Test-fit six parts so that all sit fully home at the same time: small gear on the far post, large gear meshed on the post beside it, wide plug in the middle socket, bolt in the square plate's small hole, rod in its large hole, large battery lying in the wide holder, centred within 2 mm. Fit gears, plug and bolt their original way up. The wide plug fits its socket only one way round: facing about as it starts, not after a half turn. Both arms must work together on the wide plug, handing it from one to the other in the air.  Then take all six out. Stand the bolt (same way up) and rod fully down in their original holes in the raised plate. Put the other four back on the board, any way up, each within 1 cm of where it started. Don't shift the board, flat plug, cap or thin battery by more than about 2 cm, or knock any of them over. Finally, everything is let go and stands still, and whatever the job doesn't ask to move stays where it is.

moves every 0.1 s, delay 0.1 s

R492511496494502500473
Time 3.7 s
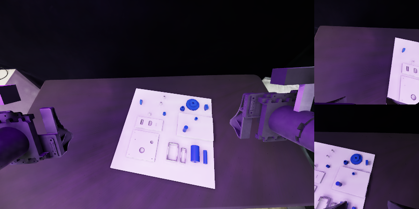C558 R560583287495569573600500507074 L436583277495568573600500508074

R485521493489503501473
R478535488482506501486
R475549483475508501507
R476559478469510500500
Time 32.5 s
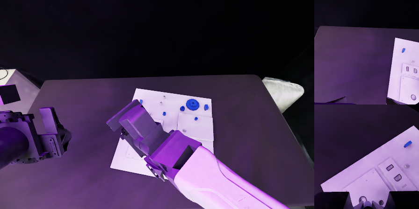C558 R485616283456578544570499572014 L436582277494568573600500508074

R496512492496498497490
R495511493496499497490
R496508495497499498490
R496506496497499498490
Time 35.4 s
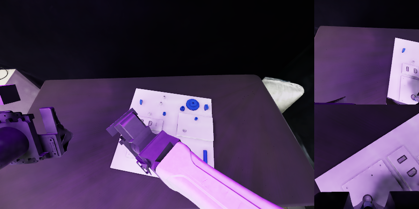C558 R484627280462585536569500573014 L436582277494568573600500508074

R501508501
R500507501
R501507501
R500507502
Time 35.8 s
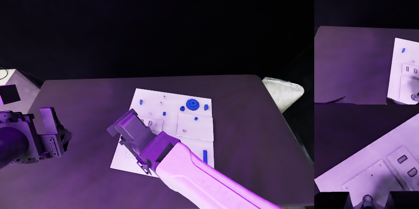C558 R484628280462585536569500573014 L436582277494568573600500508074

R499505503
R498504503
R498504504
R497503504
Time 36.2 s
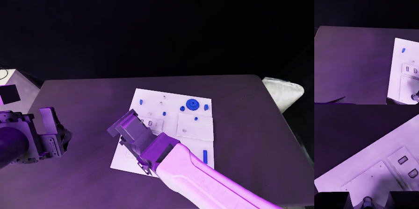C558 R484628281461584537569500573014 L436582277494568573600500508074

R497503504
R498503504
R498503503
R499503503
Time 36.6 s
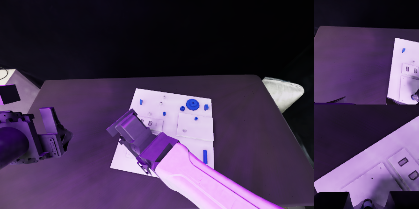C558 R483629281460584537569500573014 L436582277494568573600500508074

R500501502
R500498502
R500498501
R500498501
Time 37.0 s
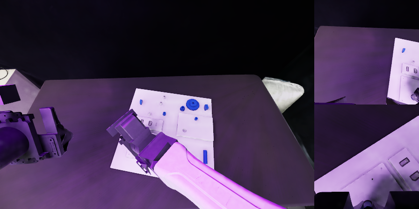C558 R483630281461584537569500573014 L436582277494568573600500508074

R500498501
R500498501
R499498500
R499498500
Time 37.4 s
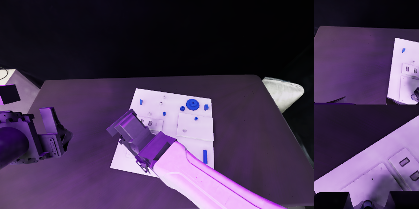C558 R483630281461585537569500573014 L436582277494568573600500508074

hold
R500498501
R501500499502500502490
R503502497504500504490
R503502497504500504490
R505502496506500506490
R506502495507500507490
R506502495508500508490
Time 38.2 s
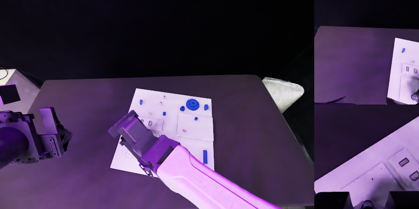C558 R483630281458582540569500573014 L436582277494568573600500508074

R506501495507500508490
R506502496505500505490
R505503496503500503490
R504503496
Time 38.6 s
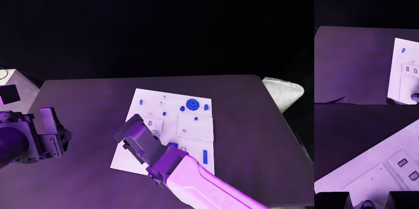C558 R483630281453576544569500573014 L436582277494568573600500508074

R503503497
R504503497
R504503497
R504503497
R503503497
R503503497
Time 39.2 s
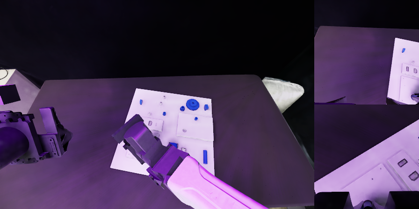C558 R483630281452575545569500573014 L436582277494568573600500508074

R503503497
R503503497
R503503497
R503503497
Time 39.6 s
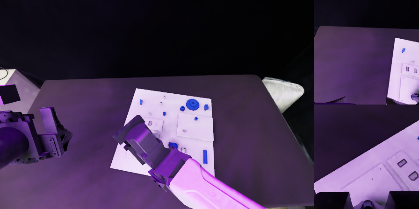C558 R483630281451574546569500573014 L436582277494568573600500508074

R503503498
R503503498
R503503498
R503502497
R503502498
R503502498
R503498498
R502494497500500500490
R502495497500500500516
R502495498500500500516
R503495498500500500515
R499491501
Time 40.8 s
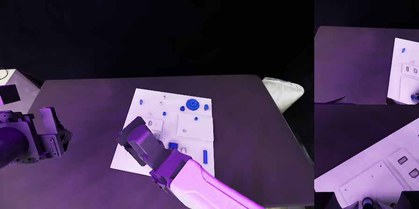C558 R485632279452576545569500573030 L436582277494568573600500508074

R495486505503500503500
R494485506503500503500
R494485506503500503500
R494486506503500503500
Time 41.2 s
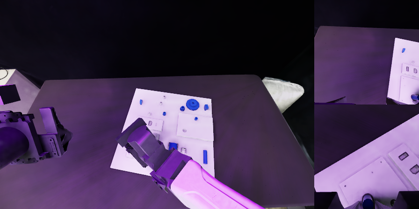C558 R486632279453576544569500573028 L436582277494568573600500508074

R494478506504500504500
R494472505505500505500
R495466505505500506500
R495464505505500506500
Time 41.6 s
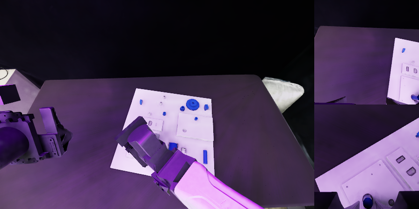C558 R485627279451574546569500573028 L436582277494568573600500508074

R496468504505500505500
R495473503504500504500
R499478504504501504500
R502480507505502505500
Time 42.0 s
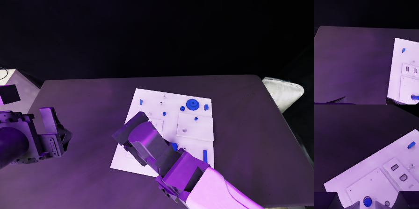C558 R485618280447569550569500573028 L436582277494568573600500508074

R518484514507507506500
R533488521509511507500
R552496529509516507500
R560500535510519506500
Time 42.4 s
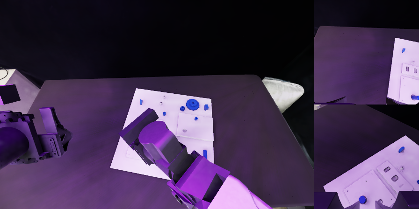C558 R491613281446563556572500569028 L436582277494568573600500508074

R560499537511520506500
R559496537512519506500
R559494537513519506500
R561493537514520506500
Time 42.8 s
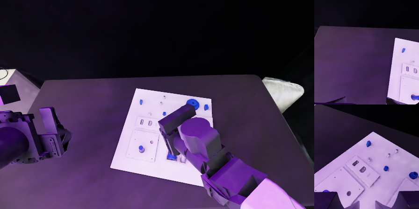C558 R512614290457557570585500553028 L436582277494568573600500508074

R560493536514519506500
R560493536514519506500
R552498532511516505500
R544502527509513504500
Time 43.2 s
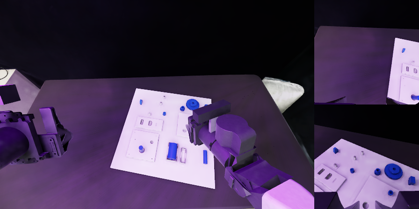C558 R533614299472549583595500532028 L436582277494568573600500508074

R528514518504508502500
R517527511499504500500
R509541504493501499500
R506546500491500498500
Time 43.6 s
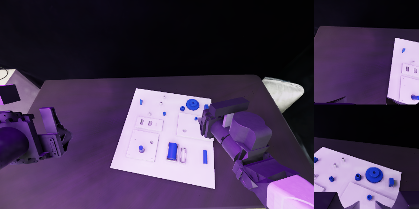C558 R543615304480545587597500522028 L436582277494568573600500508074

R505535500493500499500
R503523500496500499500
R502514501
R502512502
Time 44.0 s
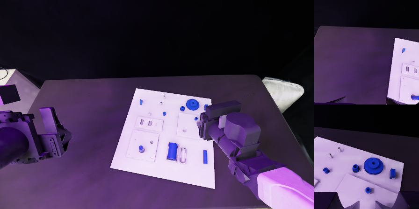C558 R544622304481551584598500522028 L436582277494568573600500508074

R502511501
R502511502
R502510501
R501508500
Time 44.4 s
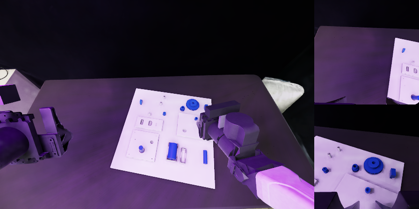C558 R544624304481552584598500522028 L436582277494568573600500508074

R500504500
hold
hold
hold
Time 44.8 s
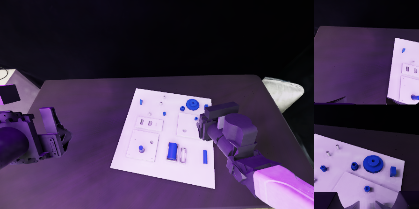C558 R544625304481552583598500522028 L436582277494568573600500508074

hold
hold
R498502508501500501500
R495504516
R494503521502499501500
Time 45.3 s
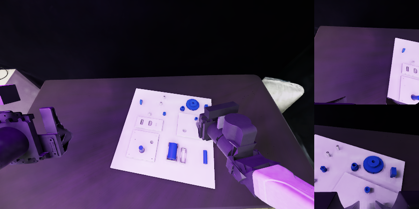C558 R544627305481552583597500522028 L436582277494568573600500508074

R493497524504500501500
R492487527507500502500
R493486526506500502500
R494489521505500501500
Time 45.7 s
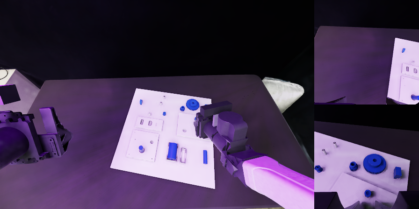C558 R543631308481553582597500523028 L436582277494568573600500508074

R495490517504500501500
R496493514503500501500
R496496511
R496496510
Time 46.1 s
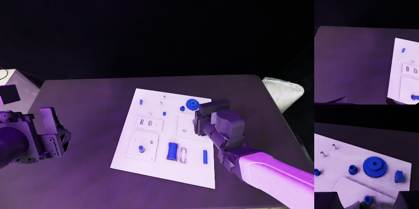C558 R543631311481552583597500523028 L436582277494568573600500508074

R497496508
R497496507
R497496506
R497496506
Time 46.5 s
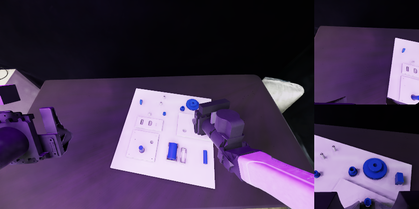C558 R542631311480551584597500523028 L436582277494568573600500508074

R497496506
R497496505
R498496504
R498497502
R499499500
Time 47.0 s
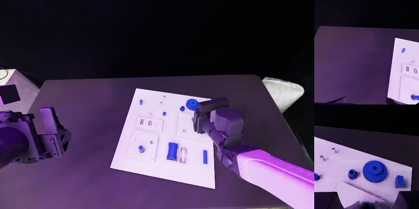C558 R542631313480550584597500523028 L436582277494568573600500508074

hold
R501502498
R501502498
R501502498
R500502498
hold
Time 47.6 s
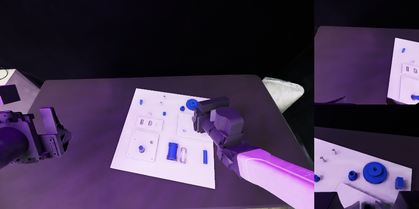C558 R542630313480550584597500523028 L436582277494568573600500508074

hold
hold
hold
R500500500499500500472
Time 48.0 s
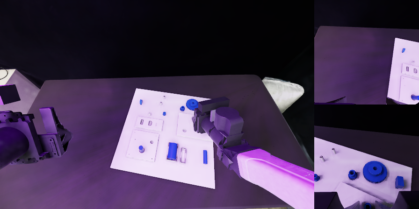C558 R542631313480551584597500523028 L436582277494568573600500508074

R500500500499500500472
R500499500499500500485
R500499500500500500491
R500499500500500500491
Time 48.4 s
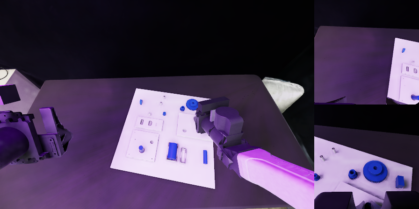C558 R542631313480551584597500523010 L436582277494568573600500508074

R500499500500500500491
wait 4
R500489502503500500491
R500480503505500501491
R500470504507500501491
R499462505509500502491
R499466505508500502491
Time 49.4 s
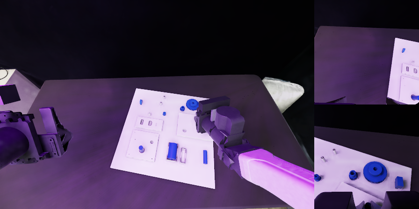C558 R542628313480550584597500523010 L436582277494568573600500508074

R499476504506500501490
R499486503504500501491
R500491501
R500490502503500500490
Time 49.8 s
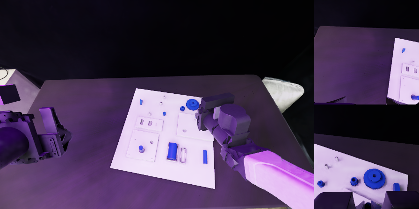C558 R542623314480547586597500523010 L436582277494568573600500508074

R500490502503500500490
R499491502503500500490
R500492502
R500495501
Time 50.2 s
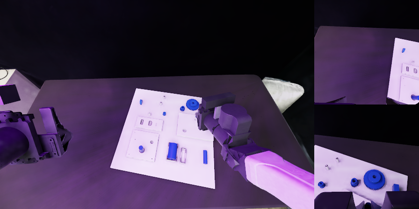C558 R542622314480546587597500523010 L436582277494568573600500508074

R500497501
R500498501
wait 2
R488493495501497500490
R475487488500493499491
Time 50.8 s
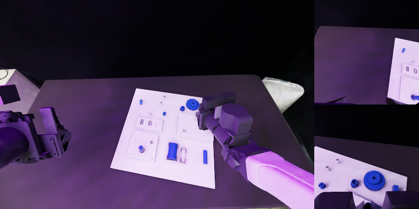C558 R542621314479545587597500523010 L436582277494568573600500508074

R475487487500493499491
R470495482497491498491
R469504480494491497491
R464510476491489496490
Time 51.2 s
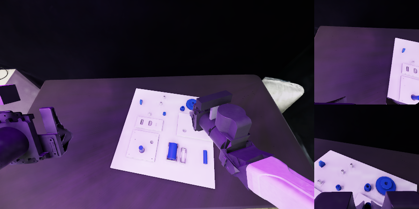C558 R533615311472542586595500531010 L436582277494568573600500508074

R474509481493492496491
R475506482494492496490
R473504481494492496491
R466504478493490495491
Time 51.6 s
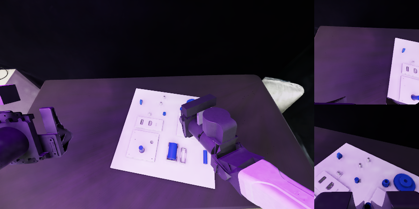C558 R522617305464547580591500541010 L436582277494568573600500508074

R473503483494492496491
R475504482494492496490
R474507481494492495491
R468507477493490495491
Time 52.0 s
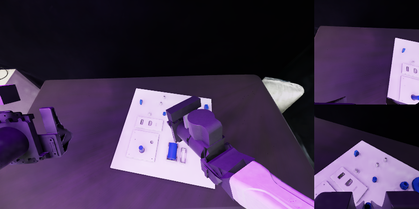C558 R512616300457551575587500550010 L436582277494568573600500508074

R474507481494492495491
R475511482493492495490
R478516482492493494491
R477519481491492493491
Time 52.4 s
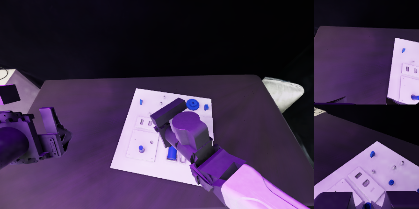C558 R502614295450552569581500558010 L436582277494568573600500508074

R479526481490493493491
R486533484490495492491
R493536486490497492491
R497532489491498493491
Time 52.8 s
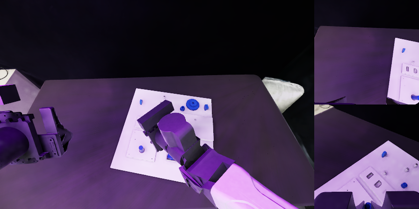C558 R495615291447556564577500564010 L436582277494568573600500508074

R498528491492499494490
R499525494493499494491
R499525495493500494491
R499526494493500494491
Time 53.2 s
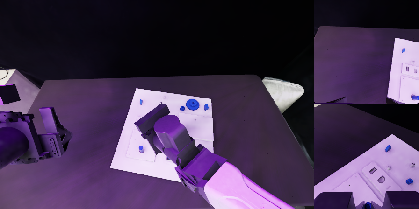C558 R494619290448560561576500565010 L436582277494568573600500508074

R499527493493500494490
R500527493493500494491
R501524494494500495490
R502521495495501496491
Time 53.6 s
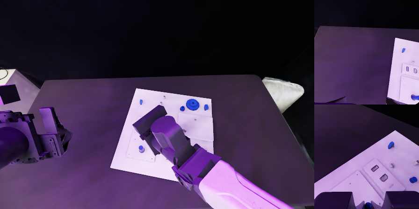C558 R493622289449563559576500565010 L436582277494568573600500508074

R502518496496501496491
R501518496496501496491
R501518496496501496491
R502518496495501496491
R502516497496501497491
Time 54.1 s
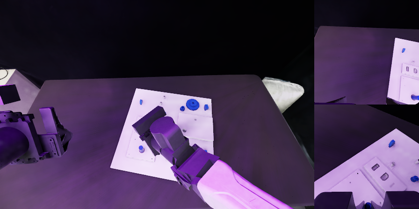C558 R493623289449564558576500566010 L436582277494568573600500508074

R502510498497501498491
R501503499
hold
hold
